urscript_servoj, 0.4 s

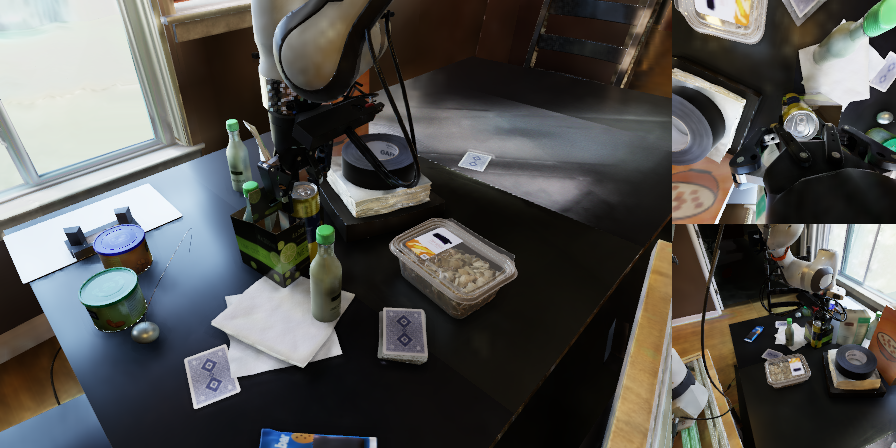R joints -11 33 16 -111 -14 143 22, 620 44 133, -1 0 -100, 12 99 0, 56. Camera 201 498 531, 49 -64 -59, -80 -59 -2
servoj([-0.1968, 0.5817, 0.2763, -1.9321, -0.2499, 2.4878, 0.3767])
rq_move(92)

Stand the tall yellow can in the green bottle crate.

servoj([-0.1956, 0.5990, 0.2765, -1.9116, -0.2517, 2.4848, 0.3775])
rq_move(211)
